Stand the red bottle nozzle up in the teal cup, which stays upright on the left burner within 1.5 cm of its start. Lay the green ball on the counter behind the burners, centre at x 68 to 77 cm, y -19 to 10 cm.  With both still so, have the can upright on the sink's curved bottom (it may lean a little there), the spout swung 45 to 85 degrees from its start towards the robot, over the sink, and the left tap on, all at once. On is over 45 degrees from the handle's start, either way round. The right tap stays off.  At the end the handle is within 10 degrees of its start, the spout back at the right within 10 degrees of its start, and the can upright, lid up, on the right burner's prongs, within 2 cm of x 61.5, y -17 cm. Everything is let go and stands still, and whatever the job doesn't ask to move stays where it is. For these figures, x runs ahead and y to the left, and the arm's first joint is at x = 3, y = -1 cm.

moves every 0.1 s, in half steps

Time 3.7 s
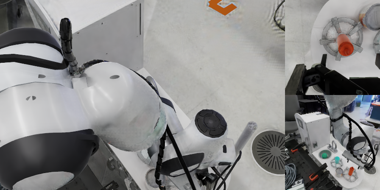C559 R534744325500600500432500573080e463592300

R502550502500500500473
R504554501500500500483
R508550501500500500494
R510542501
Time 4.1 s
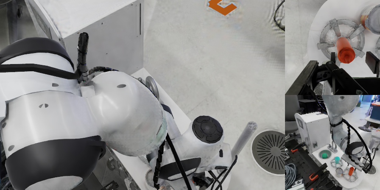C559 R533751325499600501432499574057e465597300

R512534500
R512528500
R510524499
R510522499
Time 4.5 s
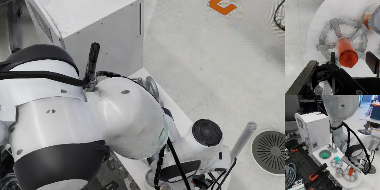C559 R534755325499600501432499574057e466601300

R508522499
R508520499
R508516499
R506510499
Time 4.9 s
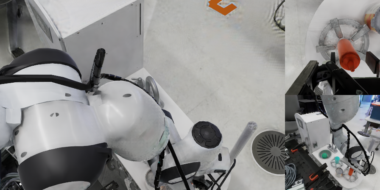C559 R534758325499600501432499574057e466603301

R506506499
R506502499
R506502499
R506502497
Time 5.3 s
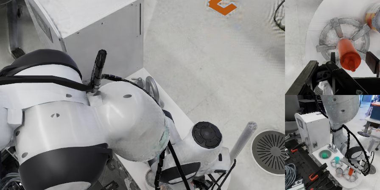C559 R534758325500600501432499574057e466604301

R504502498
hold
hold
hold
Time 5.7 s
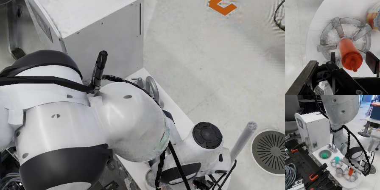C559 R535758325500600501432499574057e466604301

hold
hold
R498498500498500500460
R498500500498500500460
R498500500498500500460
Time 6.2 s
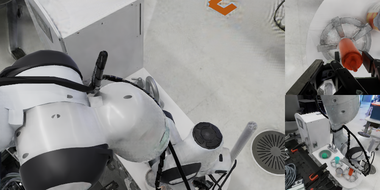C559 R535758325500600501432500574040e466604301

R498500500498500500460
R498500500498500500464
R498500500498500500465
R498500500500502500465
